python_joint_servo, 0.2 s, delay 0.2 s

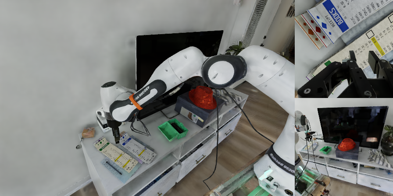R joints 32 63 17 -69 -18 127 -30, 508 -515 92, -3 8 -100, 14 99 8, 28. Camera 644 51 731, -42 -74 -53, -89 46 5
arm.servo_j([0.559, 1.101, 0.302, -1.205, -0.318, 2.222, -0.516])
arm.gripper.move(0.028)

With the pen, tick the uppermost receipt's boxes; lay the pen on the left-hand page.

arm.servo_j([0.647, 1.034, 0.246, -1.248, -0.238, 2.172, -0.093])
